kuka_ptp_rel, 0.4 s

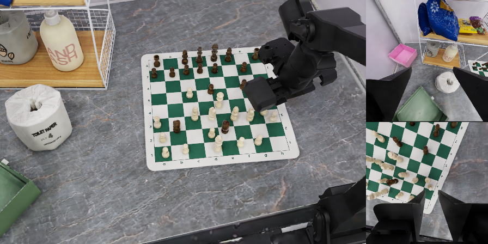R joints -1 87 58 -51 -2 -14, 292 -302 81, 18 4 -98, 23 -97 0, 27. L joints 0 70 74 -44 0 0, 354 305 293, 77 0 -64, 0 -100 0, 86. Camera -125 3 712, 53 -12 -84, -21 -98 1

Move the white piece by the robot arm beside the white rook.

R: PTP_REL {A1 -0.01, A2 0.92, A3 -3.38, A4 4.28, A5 0.00, A6 -0.01}
R: GRIP(24.7)
